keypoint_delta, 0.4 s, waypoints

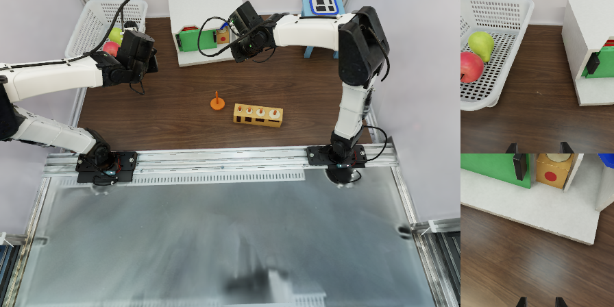R 31 623 666, -27 79 55, 88 -4 48, 19. L -296 575 600, -15 51 85, 99 2 16, 30. Camera 746, 0 92 39, 100 0 0

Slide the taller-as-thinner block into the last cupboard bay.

R551495454445504425476506498 L500500500504500501495500499
